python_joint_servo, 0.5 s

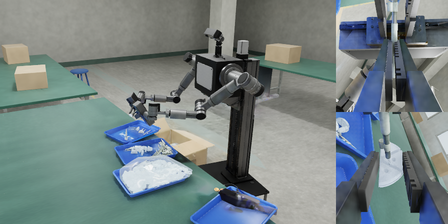R joints 121 -77 -87 -65 86 72 -137, 530 -172 164, 48 86 -18, 54 -12 84, 19. L joints -126 -125 89 -53 -50 69 -38, 487 -166 189, 3 -99 -16, 51 -13 85, 2. Camera 942 1677 864, -32 -88 -34, -94 34 0
right.servo_j([2.117, -1.336, -1.510, -1.130, 1.505, 1.252, -2.391])
right.gripper.move(0.019)
left.servo_j([-2.201, -2.181, 1.557, -0.918, -0.878, 1.210, -0.666])
left.gripper.move(0.002)

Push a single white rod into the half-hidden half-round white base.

right.servo_j([2.117, -1.336, -1.510, -1.130, 1.505, 1.251, -2.391])
right.gripper.move(0.000)
left.servo_j([-2.254, -2.148, 1.572, -0.802, -0.946, 1.141, -0.621])
left.gripper.move(0.000)
